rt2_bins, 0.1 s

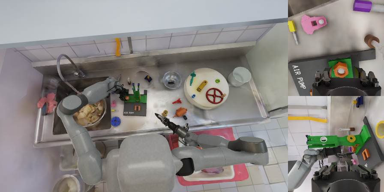R 310 -142 190, 69 70 -17, -12 -12 -99, 24. L 520 83 42, -6 -24 -97, 96 -28 1, 59. Camera 75 -44 1285, 34 -2 -94, -10 -100 -2

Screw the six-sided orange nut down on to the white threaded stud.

0 128 128 128 128 128 128 189 128 128 128 128 128 155 85
